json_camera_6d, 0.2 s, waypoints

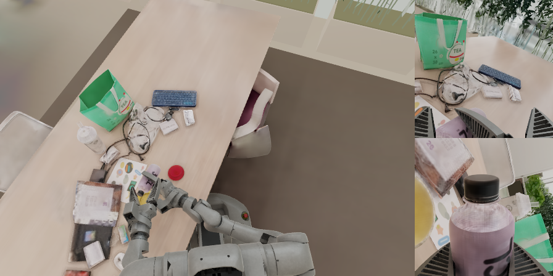R -295 199 1286, -78 -34 52, -13 -73 -67, 70. L -267 203 1141, -8 -66 75, 92 -33 -19, 119. Camera 1378, -2 -45 -89
{"right": {"position": [-0.295, 0.199, 1.286], "rotation": [-0.607, 0.590, -0.532, -0.130, -0.734, -0.667], "gripper": 0.070}, "left": {"position": [-0.267, 0.203, 1.141], "rotation": [-0.373, -0.677, -0.634, 0.925, -0.328, -0.193], "gripper": 0.119}}

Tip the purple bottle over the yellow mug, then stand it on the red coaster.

{"right": {"position": [-0.298, 0.195, 1.277], "rotation": [-0.610, 0.682, -0.403, -0.174, -0.612, -0.771], "gripper": 0.030}, "left": {"position": [-0.267, 0.203, 1.141], "rotation": [-0.373, -0.677, -0.634, 0.925, -0.328, -0.193], "gripper": 0.119}}
